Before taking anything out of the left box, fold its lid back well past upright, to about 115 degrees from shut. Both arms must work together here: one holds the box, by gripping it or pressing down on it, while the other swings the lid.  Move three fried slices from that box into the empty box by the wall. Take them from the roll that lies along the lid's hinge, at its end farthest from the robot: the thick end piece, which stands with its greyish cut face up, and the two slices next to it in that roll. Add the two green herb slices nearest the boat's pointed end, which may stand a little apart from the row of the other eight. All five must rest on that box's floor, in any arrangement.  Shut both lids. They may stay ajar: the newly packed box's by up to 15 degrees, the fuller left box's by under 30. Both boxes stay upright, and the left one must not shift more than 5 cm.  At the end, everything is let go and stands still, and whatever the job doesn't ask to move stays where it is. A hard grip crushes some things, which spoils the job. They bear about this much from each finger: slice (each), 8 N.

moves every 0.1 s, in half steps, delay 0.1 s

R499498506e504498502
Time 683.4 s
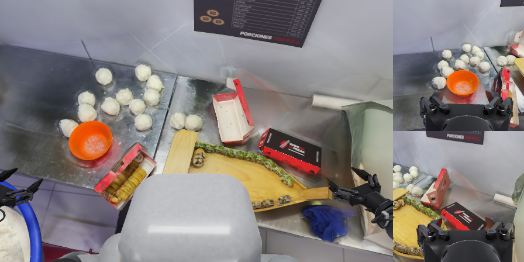C564 R604738333470559575593501536090e596701190 L378737332531559574593498463089e380703193

R498490518503498498500e513496508
R495478537508496497500e524490518
R488466555512494497500e536484526
R480456572515494497500e547478539
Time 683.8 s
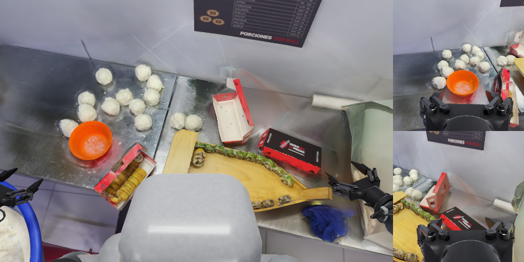C564 R603735339469556577593499538090e599700193 L378737332531559574593498463089e380703193

R470446589518492498500e557474551
R458438601521490499500e566472564
R444432613522490500500e570468578
R430426620523490506500e572468592
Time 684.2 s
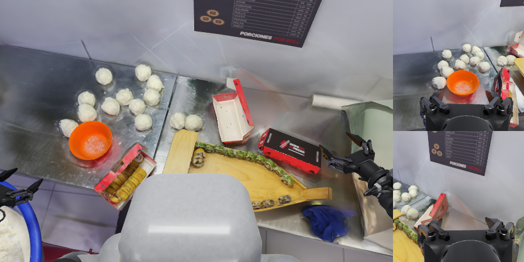C564 R597723358467545583591492541090e610695204 L378737332531559574593498463089e380703193

R414424625524490511500e569468606
R405426626523494516500e565470618
R392428623520496523500e559474631
R382438620513496527500e551480644
